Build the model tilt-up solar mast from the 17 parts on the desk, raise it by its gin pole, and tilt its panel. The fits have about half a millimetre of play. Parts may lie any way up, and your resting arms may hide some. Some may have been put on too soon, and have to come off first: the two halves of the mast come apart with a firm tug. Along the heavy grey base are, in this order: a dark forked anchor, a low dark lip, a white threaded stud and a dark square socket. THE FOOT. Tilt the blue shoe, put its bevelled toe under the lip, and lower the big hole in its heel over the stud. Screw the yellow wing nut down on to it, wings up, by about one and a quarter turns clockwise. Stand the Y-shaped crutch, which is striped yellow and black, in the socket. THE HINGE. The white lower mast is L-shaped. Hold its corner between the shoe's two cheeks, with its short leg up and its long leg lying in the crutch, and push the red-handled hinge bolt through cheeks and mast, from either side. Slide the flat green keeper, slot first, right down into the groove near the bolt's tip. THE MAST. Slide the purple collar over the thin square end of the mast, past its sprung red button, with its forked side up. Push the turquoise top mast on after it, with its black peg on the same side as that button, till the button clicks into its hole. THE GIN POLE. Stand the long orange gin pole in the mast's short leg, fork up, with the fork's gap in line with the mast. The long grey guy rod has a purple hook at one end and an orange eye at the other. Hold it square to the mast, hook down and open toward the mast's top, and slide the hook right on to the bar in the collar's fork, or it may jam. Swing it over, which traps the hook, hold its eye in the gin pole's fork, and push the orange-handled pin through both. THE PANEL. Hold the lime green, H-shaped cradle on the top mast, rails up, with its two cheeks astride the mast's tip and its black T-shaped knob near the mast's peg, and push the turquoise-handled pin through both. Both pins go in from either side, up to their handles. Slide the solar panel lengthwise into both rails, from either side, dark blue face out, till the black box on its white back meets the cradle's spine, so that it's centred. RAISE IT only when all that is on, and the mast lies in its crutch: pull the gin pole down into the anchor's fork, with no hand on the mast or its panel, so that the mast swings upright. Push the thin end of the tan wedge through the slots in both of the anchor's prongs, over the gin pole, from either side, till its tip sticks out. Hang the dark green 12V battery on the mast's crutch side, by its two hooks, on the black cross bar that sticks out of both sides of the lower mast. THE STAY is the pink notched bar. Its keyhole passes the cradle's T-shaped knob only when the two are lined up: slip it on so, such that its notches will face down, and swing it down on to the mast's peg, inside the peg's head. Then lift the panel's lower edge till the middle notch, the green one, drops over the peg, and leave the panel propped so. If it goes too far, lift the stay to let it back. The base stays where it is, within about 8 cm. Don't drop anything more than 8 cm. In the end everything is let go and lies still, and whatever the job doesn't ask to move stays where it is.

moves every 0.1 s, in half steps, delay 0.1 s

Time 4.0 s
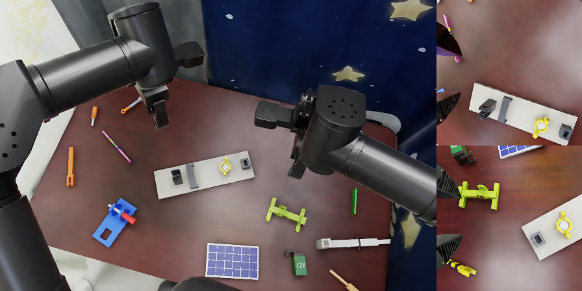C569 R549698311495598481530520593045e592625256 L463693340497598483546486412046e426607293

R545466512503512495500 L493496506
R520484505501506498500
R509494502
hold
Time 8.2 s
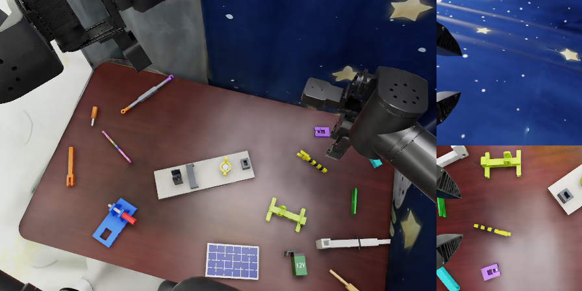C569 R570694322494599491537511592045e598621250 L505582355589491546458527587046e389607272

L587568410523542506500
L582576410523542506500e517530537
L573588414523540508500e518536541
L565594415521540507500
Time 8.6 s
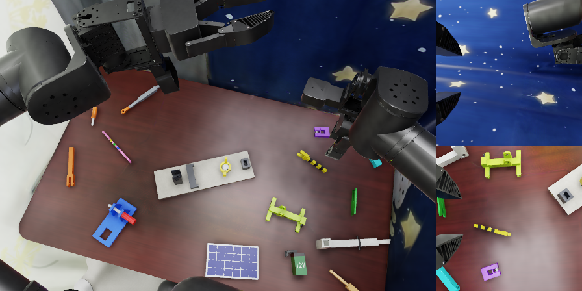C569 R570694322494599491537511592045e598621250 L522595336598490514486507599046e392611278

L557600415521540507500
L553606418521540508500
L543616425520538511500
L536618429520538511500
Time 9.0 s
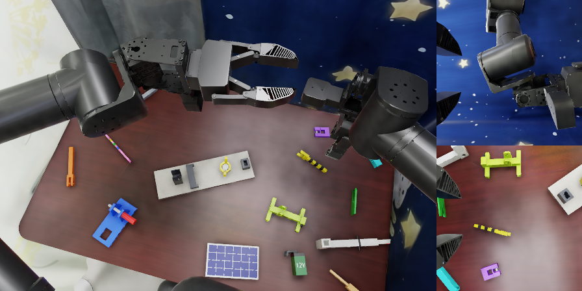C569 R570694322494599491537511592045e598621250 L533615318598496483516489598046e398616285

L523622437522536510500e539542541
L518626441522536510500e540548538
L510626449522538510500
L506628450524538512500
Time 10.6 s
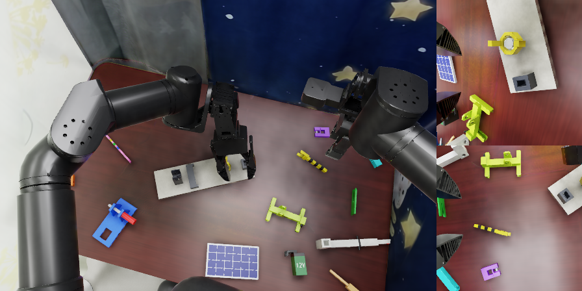C569 R570694322494599491537511592045e598621250 L513718311515587453599483500046e437636303

L467516572536512523500
L479506550523506516500
L489502526511502509500
L498500507
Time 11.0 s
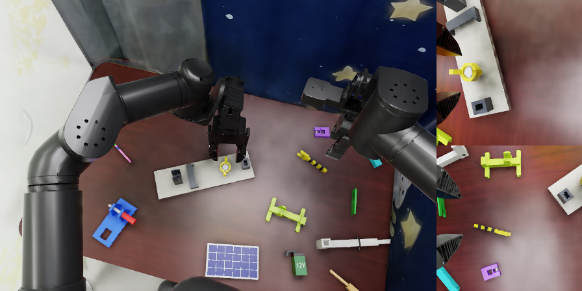C569 R570694322494599491537511592045e598621250 L507721324497596473600500490046e443632302

hold
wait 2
L500520494501502498500
L499540490
L495554483
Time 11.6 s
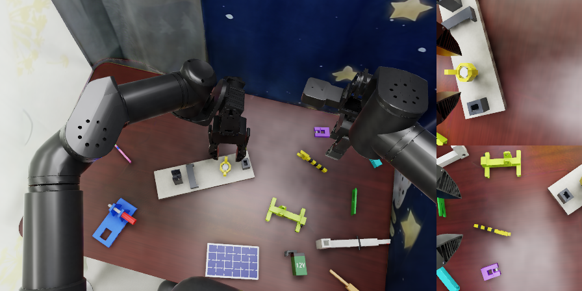C569 R570694322494599491537511592045e598621250 L507723324498597475599500490046e443632302

L494558481
L497544484
L499530490
L500516494499500498460
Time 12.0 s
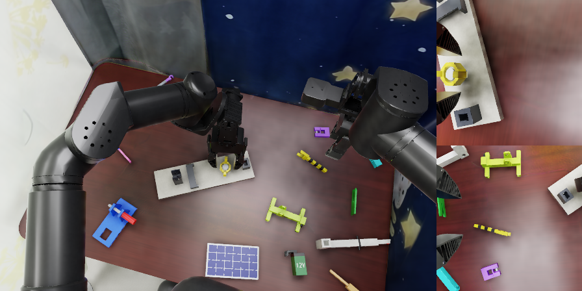C569 R570694322494599491537511592045e598621250 L506732322497597475599500490046e443636302

L499508496500500500460
L499502498498500501463
L499502498498500501471
L499502498500500500471
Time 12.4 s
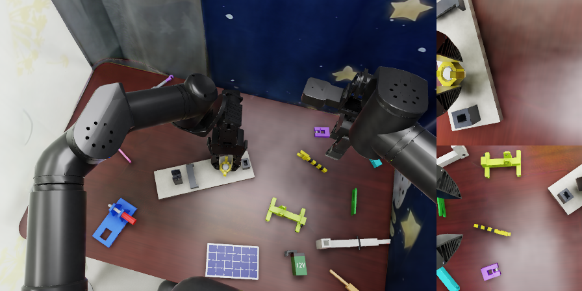C569 R570694322494599491537511592045e598621250 L506734321498597475599500490031e443636303

L499502498500500500471
hold
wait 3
L500500500501488498490
L500500500503476497490
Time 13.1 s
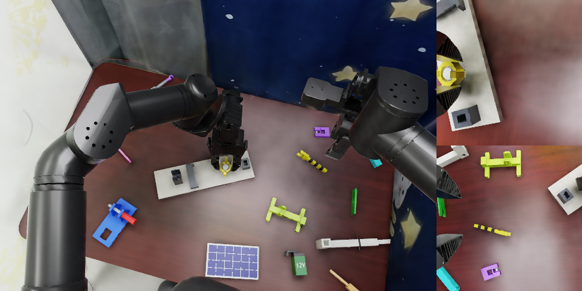C569 R570694322494599491537511592045e598621250 L506734321498597475600500492031e442636302

L500500500502460499490
L500500500500448500490
L499498498500442500490
L499498498502442499490
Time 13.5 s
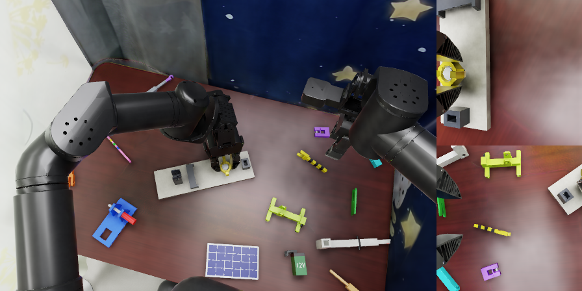C569 R570694322494599491537511592045e598621250 L506733321507597476597499524031e436632302

L499500498502442499490
L499498498500440500490
L501498498500438500490
L501498498502436499490
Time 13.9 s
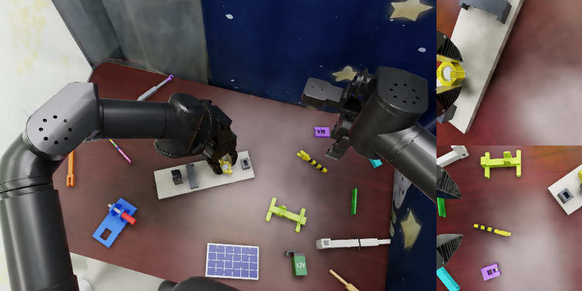C569 R570694322494599491537511592045e598621250 L506733322517597482576499565031e430628301

L501498498502434501490
L501498498500434500490
L502498499500438500490
L501498498500440500490
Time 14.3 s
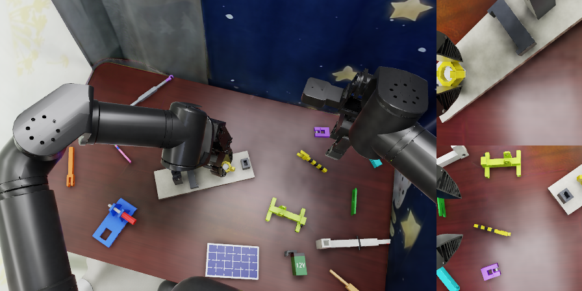C569 R570694322494599491537511592045e598621250 L506733322524597492535499594031e428628301

L503498497500444500490
L504498499500448500490
L504498499500452500490
L504500499499454498490e492534502
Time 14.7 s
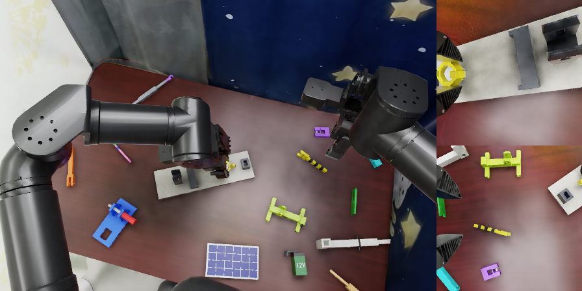C569 R570694322494599491537511592045e598621250 L506733321524597503494498600031e428632302

L502500499498454499490e490534503
L504500499498454499490
L504500499499452498490
L504500499499448498490
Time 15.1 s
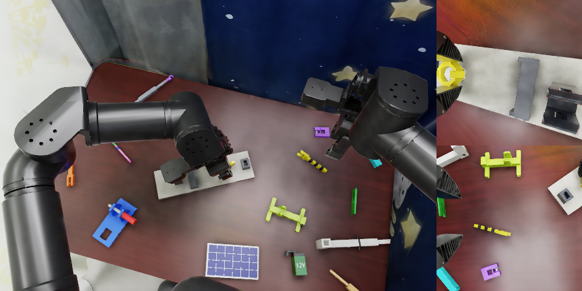C569 R570694322494599491537511592045e598621250 L506733321522597511459498591031e427638302

L504498499499442498490
L504498499499438498490
L504500499499436498490
L504500499500436500490
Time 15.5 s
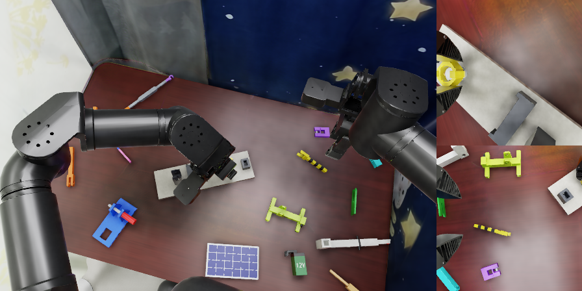C569 R570694322494599491537511592045e598621250 L506733321515597520423499564031e423642301

L504500499499440498490
L504500499501442498490e493540496
L504500501501444498490e499544496
L504500501499444498490
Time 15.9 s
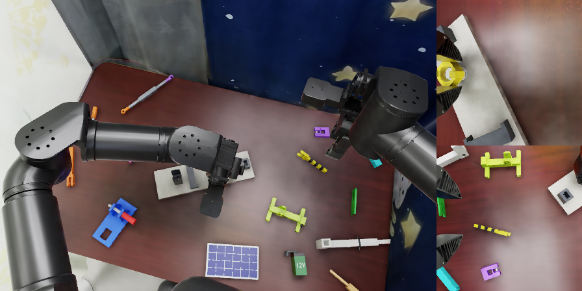C569 R570694322494599491537511592045e598621250 L506732321504597525403498524031e422648301

L504498501499446498490
L504498501501448498490
L504500501501462498490
L504500501500474500490
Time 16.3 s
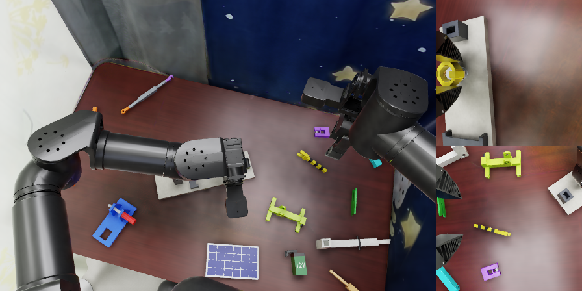C569 R570694322494599491537511592045e598621250 L506732321496597524401499485031e424654301

L503500503500488500490
L503500503
L502498501
hold
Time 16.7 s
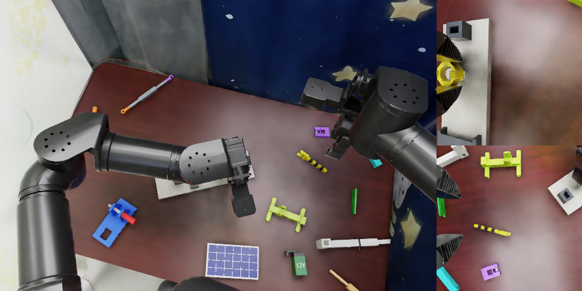C569 R570694322494599491537511592045e598621250 L506732321493597524403499477031e426655301

hold
L502490501
L502482501
L502474501
L502468501
L493468506500510500490
L487470512500520500490
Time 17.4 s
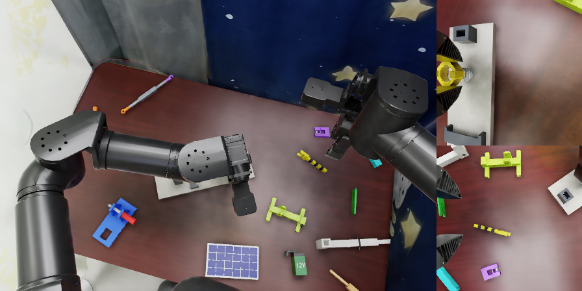C569 R570694322494599491537511592045e598621250 L506728321494597523402499479031e425653301

L472470527502532499490e457460496
L459470537502542499490e447456490
L444478550502544501490
L440488551500542500490
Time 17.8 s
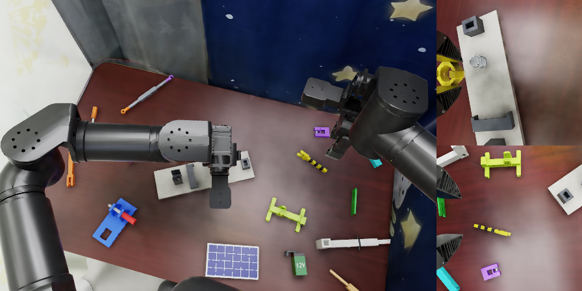C569 R570694322494599491537511592045e598621250 L500724326501597524400499506031e417647299

L434500552500542500490
L433506555502542501490
L432520553501546502490
L434528552501548502490
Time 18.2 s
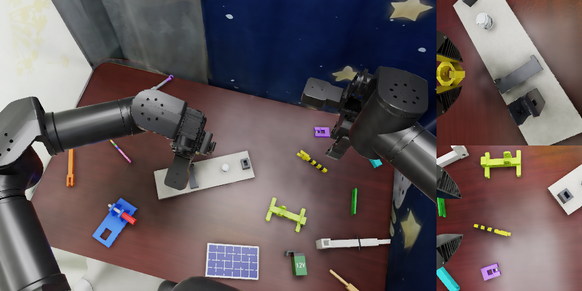C569 R570694322494599491537511592045e598621250 L487725335509597522408500539031e409643297

L442536546501544502490
L456540536501542502490
L478542517501524502490e507526502
L495544504498506501490e506532500
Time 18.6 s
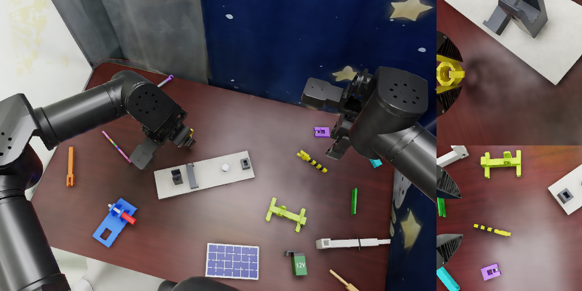C569 R570694322494599491537511592045e598621250 L477734344515597518425499566031e409644297

L503534497
L502520499
L505506503
L504500501
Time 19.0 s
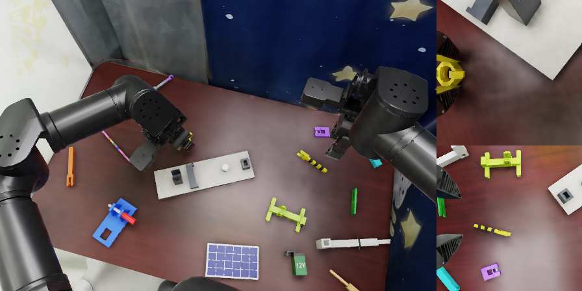C569 R570694322494599491537511592045e598621250 L476740344515597517426500567031e410648297

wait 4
L502500501502502499514
L500500500502502501514
L500500500500500500512
L500498500500500500506
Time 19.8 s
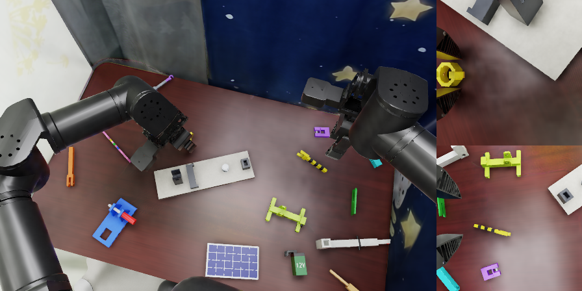C569 R570694322494599491537511592045e598621250 L477740344515597518426499568039e410648297

hold
hold
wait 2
L495478497
L491458492
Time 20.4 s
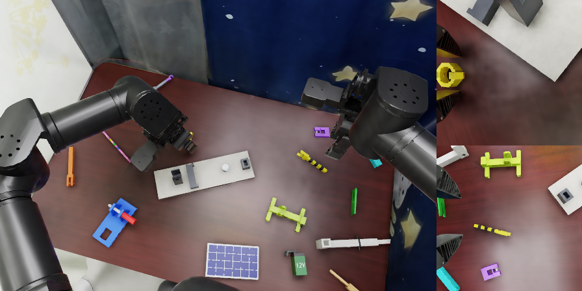C569 R570694322494599491537511592045e598621250 L476739343515597517426499568043e410647297

L488422489499500502532
L485398484498502507532
L480380481500504508524
L471376471498504509510
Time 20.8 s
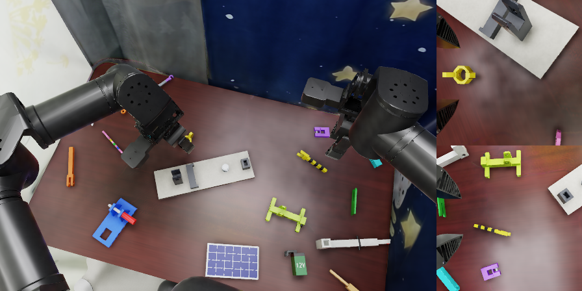C569 R570694322494599491537511592045e598621250 L473723339511598515427498568069e407640296

L462380461497502511500
L456384455497500511500
L443398441495498512500
L434410432494498514500
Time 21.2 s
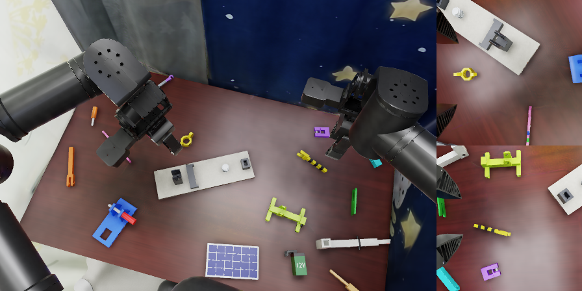C569 R570694322494599491537511592045e598621250 L465699329504599511428495569075e403626292

L424438418490496515500
L419460409487492514500
L416500405485490513500
L421530406485490513500e432532451
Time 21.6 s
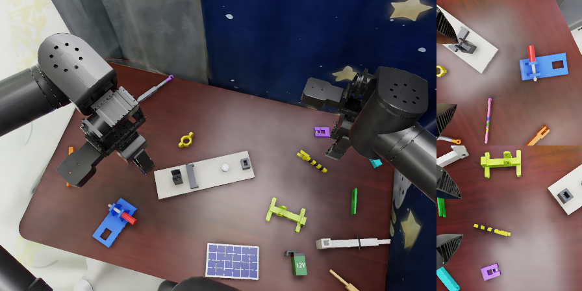C569 R570694322494599491537511592045e598621250 L450688311493600502426494567075e393618282

L431566412482488509500e437558462
L442588421481488506500
L451606431483488505500
L460614441483490505500
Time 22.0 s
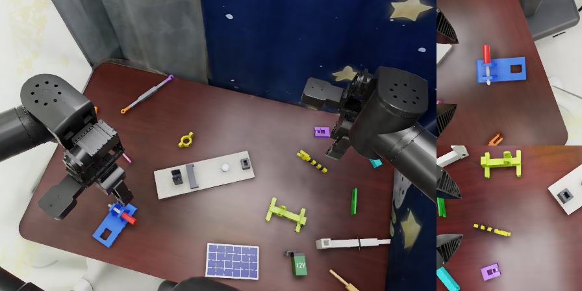C569 R570694322494599491537511592045e598621250 L436702295487599490420496560075e381627274

L471610450484490503500
L476606461486490502500
L486578473490494501500
L491550484492496500500
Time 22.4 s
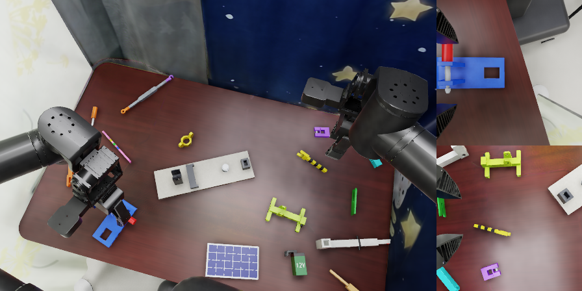C569 R570694322494599491537511592045e598621250 L430724286486597480417499556075e378636272

L498524494
L499508498e498512499
Le497510497
hold
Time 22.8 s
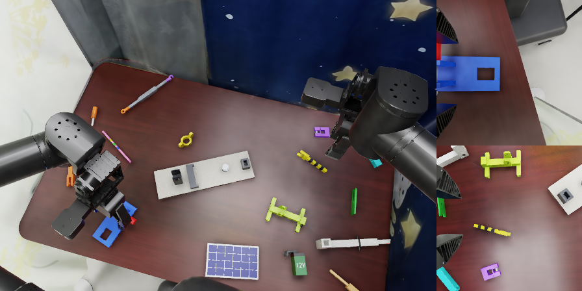C569 R570694322494599491537511592045e598621250 L429729285486597478416501555075e378639273

hold
hold
L497520497
L494538493
L492548488
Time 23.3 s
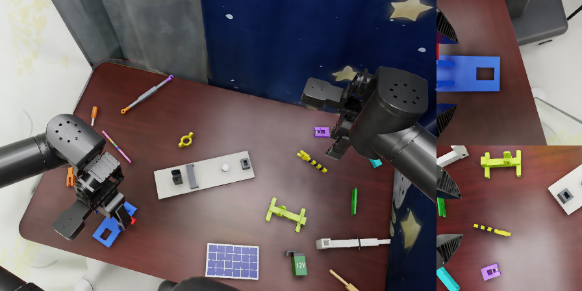C569 R570694322494599491537511592045e598621250 L428731284486597478416501555075e378640273

L494552487
L495540489
L497526490
L499512498502500499460
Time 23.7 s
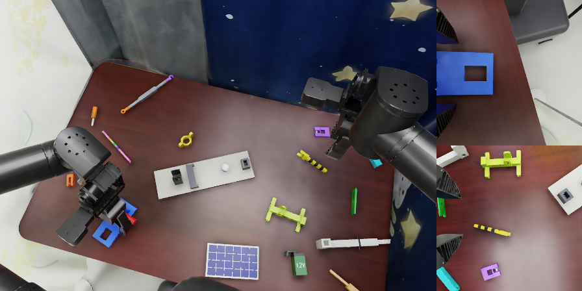C569 R570694322494599491537511592045e598621250 L427740282486596478416501555075e378642273

L501504498502500499460
L502500499500500500460
L502500499500500500460
L500500500500500500460
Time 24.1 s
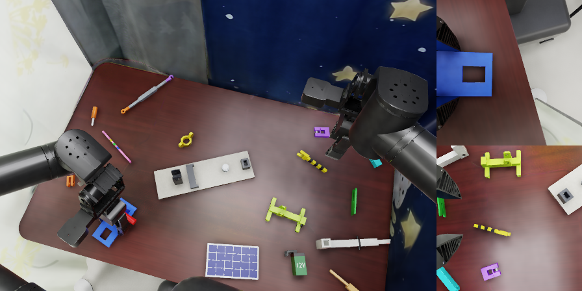C569 R570694322494599491537511592045e598621250 L427741282487597478416501555058e378643273

L499500498500500500460
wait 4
L511486495497496497490
L521472492494494495490
L555468482488488487490
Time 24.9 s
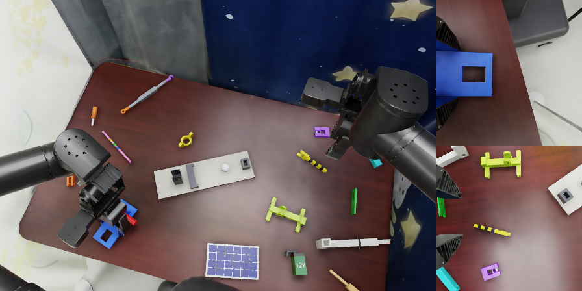C569 R570694322494599491537511592045e598621250 L428739281488596476415503553058e378643273

L586470467481480478490
L604462464476474476490
L612456463472472475490
L616450471472470475490
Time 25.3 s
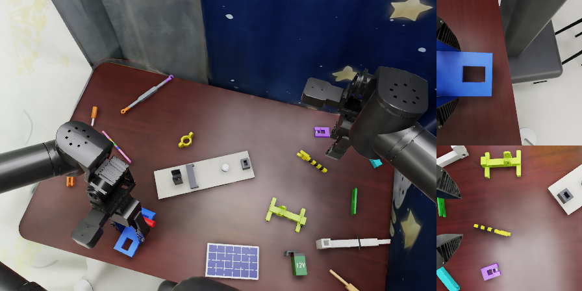C569 R570694322494599491537511592045e598621250 L447731274508592461410524536058e380642274

L616446477472466477490e510514512
L616440485471464477490e509516510
L616438489469464478490
L616438506470460482490
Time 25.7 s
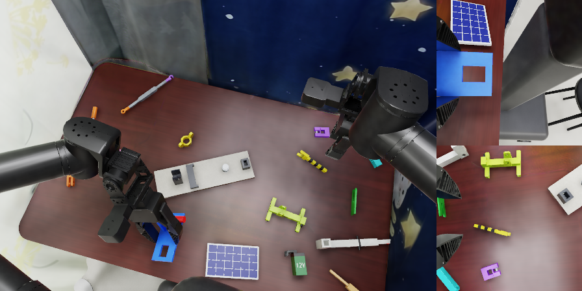C569 R570694322494599491537511592045e598621250 L472719269536577448411544504058e382643278

L615436515468458484490
L611438530469454486490
L610442543468450489490e512514513
L605452559466446491490e514516513
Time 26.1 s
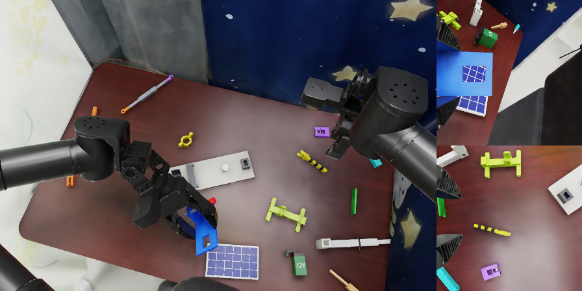C569 R570694322494599491537511592045e598621250 L497705275562559448422550463058e386643281

L601462569467444495490
L585482584470442503490
L572496590471440506490
L551518596472438512490
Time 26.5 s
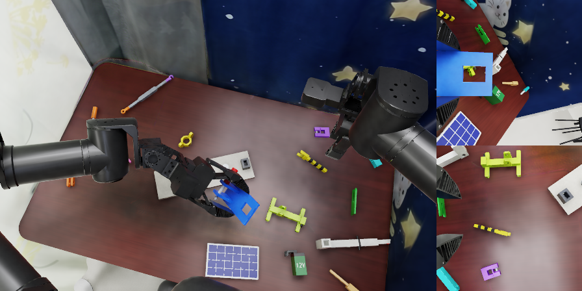C569 R570694322494599491537511592045e598621250 L517699291582547468449537423058e389645284

L535534592473442516490e521512517
L511552588476442524490e518514513
L495566583477442528490
L473574566480448533490
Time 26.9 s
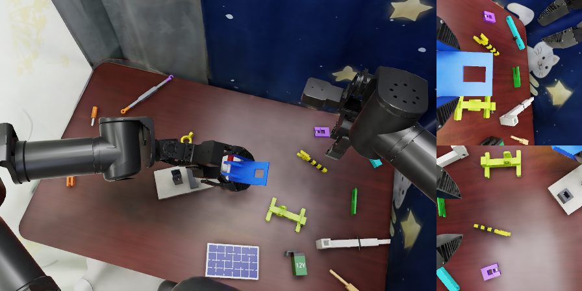C569 R570694322494599491537511592045e598621250 L522708311583556497487514402058e393646288

L457578554483450534490
L445568541485456534490
L441562527487464533490
L451544518493474527490
